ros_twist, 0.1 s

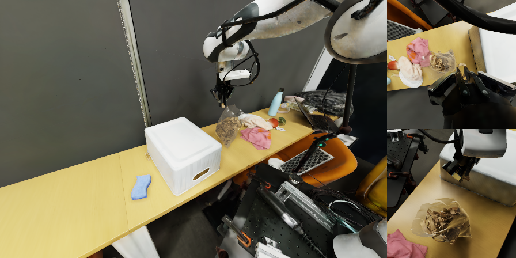R 627 -234 289, -9 -2 -100, 52 85 -7, 21. Camera 304 386 568, 54 -64 -55, -75 -66 2

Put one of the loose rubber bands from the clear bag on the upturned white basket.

twist: {linear: {x: 0.063, y: 0.096, z: 0.001}, angular: {x: 0.00, y: -0.05, z: 0.01}}
gripper: {position: 0.000}
